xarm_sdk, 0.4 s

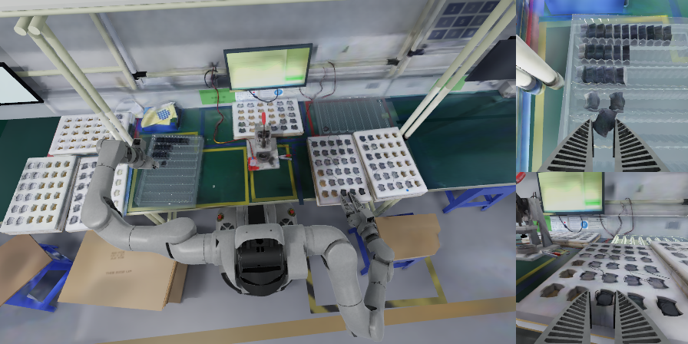R 300 -456 56, 94 18 -28, 19 -98 1, 34. L 531 510 89, 32 -4 -95, -9 -100 1, 30. Camera -167 9 1290, 46 -3 -89, -8 -100 -1
right.set_servo_cartesian([300.4, -455.7, 56.0, 178.7, -73.5, 12.2])
right.set_gripper_position(244)
left.set_servo_cartesian([531.2, 509.8, 88.5, 179.3, -18.7, -5.2])
left.set_gripper_position(213)

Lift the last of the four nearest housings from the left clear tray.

right.set_servo_cartesian([301.8, -458.3, 58.5, 178.5, -73.6, 12.7])
right.set_gripper_position(254)
left.set_servo_cartesian([519.9, 444.6, 134.4, 179.6, -34.8, -8.8])
left.set_gripper_position(136)
